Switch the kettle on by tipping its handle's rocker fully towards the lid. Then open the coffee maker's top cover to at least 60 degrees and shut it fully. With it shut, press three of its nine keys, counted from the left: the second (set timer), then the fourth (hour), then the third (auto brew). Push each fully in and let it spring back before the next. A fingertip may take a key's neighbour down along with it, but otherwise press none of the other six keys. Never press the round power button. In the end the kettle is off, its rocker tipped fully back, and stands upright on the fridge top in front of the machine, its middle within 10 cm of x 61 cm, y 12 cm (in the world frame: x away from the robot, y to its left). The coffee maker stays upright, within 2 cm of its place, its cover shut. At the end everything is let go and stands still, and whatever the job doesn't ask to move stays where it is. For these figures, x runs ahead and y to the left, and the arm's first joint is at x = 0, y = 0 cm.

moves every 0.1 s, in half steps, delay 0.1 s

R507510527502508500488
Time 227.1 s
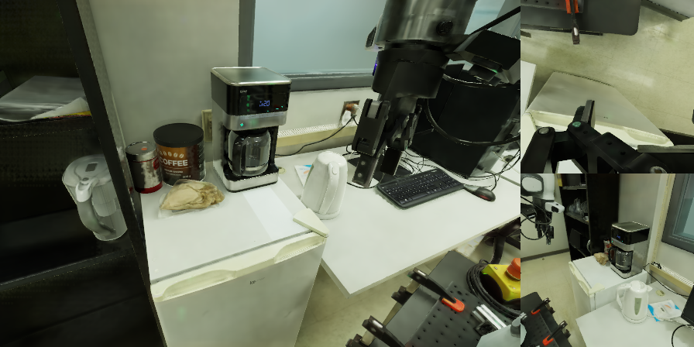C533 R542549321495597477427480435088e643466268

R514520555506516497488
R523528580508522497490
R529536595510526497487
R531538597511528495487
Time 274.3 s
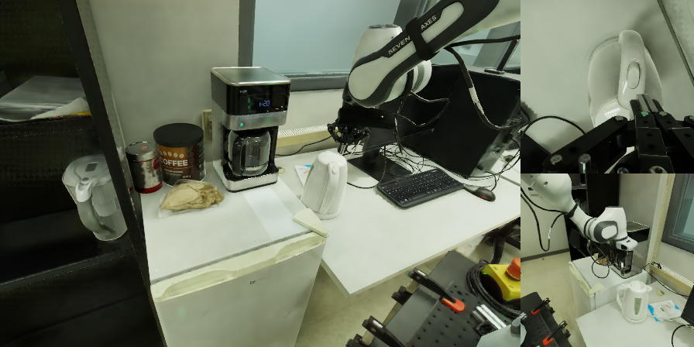C533 R569589424503599516401501512000e607466319

R499502488498508502500
R499502488498506502500
R499500490
R497500490
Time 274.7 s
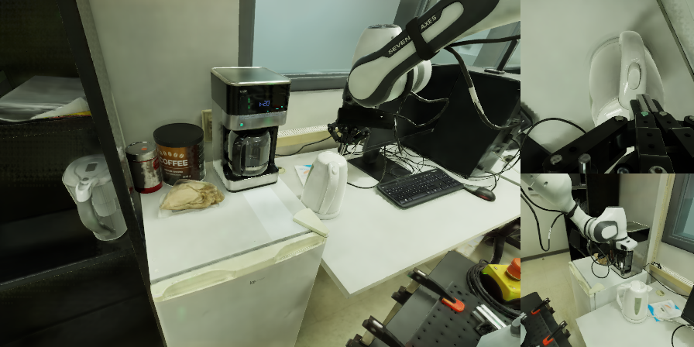C533 R569590424503599515401501515000e607466319

R497500490
R497500490
R499500492
R501498494
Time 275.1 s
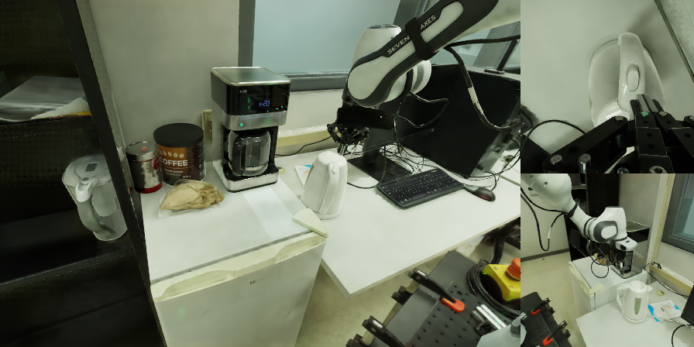C533 R569590423503599515401500516000e607466319

R502498496
R502496498
R500496498
R500496500
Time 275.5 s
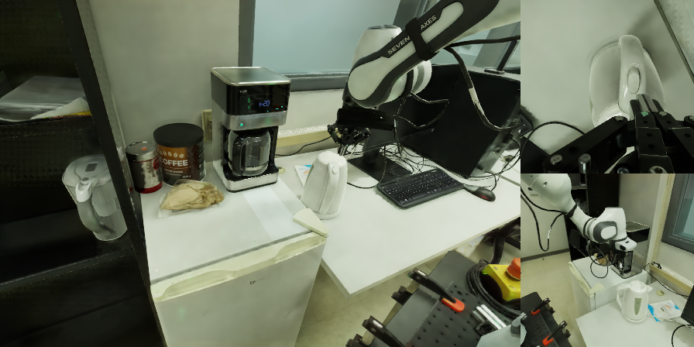C533 R569590423502599514401500516000e607466319

hold
hold
hold
hold
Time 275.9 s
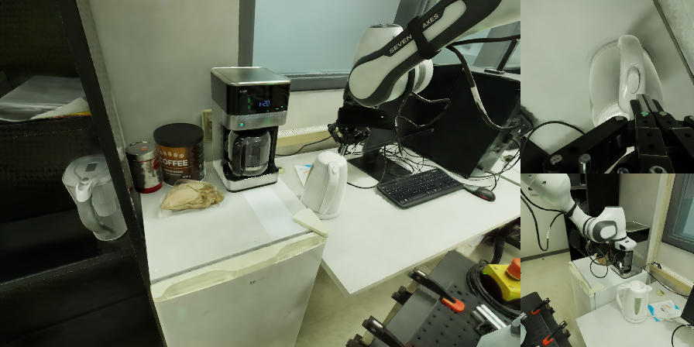C533 R569590422502599514401500516000e607466319

hold
R500524504
R501548506
R499568508
R499578512
R500566516
R498556514
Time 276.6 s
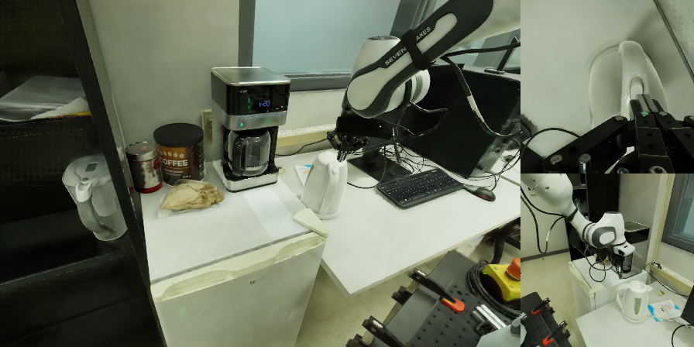C533 R569596421502599514401499517000e606467321

R497546512
R497534512
R497532510
R497530508
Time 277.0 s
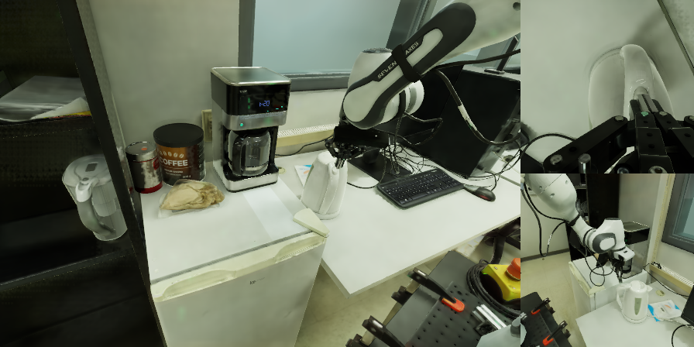C533 R569602422502599514401500517000e603469324

R497526508
R497526508
R495526509
R495526507
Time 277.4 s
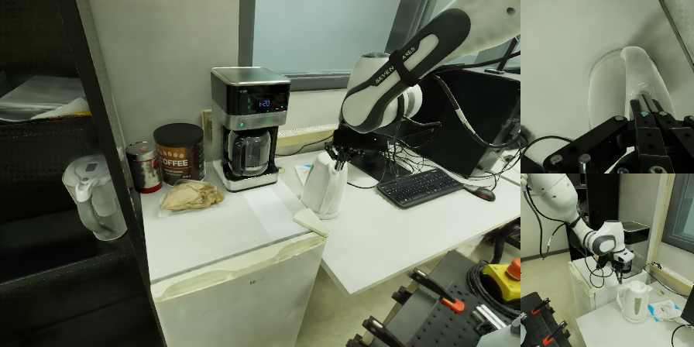C533 R570604422502599514401500517000e602470325

R495528507
R495526507
R495526507
R495522507
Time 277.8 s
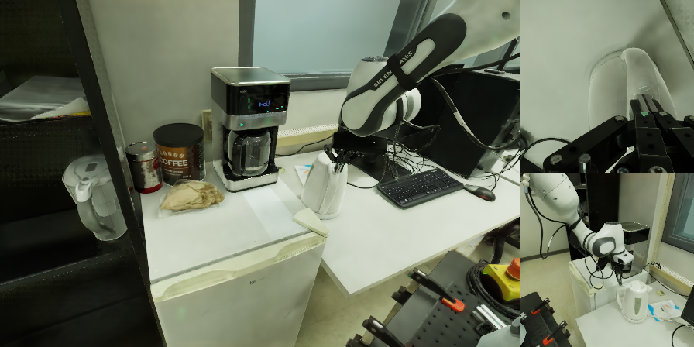C533 R570606421502599514401500517000e602471326

R493518507
R493514507
R493514507
R493514507
R493514507
R495514507
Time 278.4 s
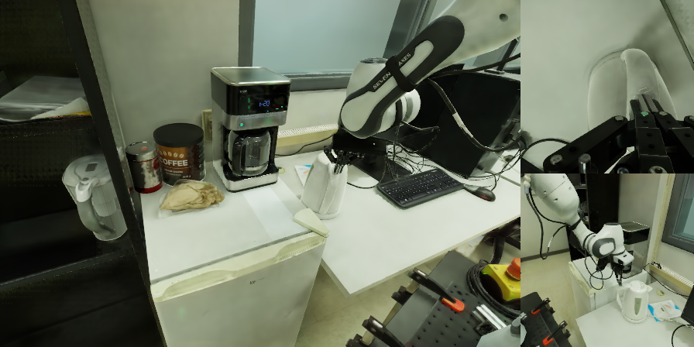C533 R569607421502599515401500516000e601471326

R497512506
R501508508
R501506508
R501506508
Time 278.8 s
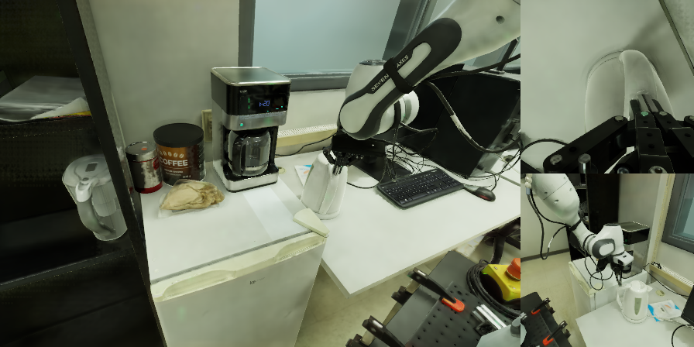C533 R569608421502599515401500515000e601471327

R501492508
R501476506
R501468510500500498540
R502462514500500498540
R507468525502500498540
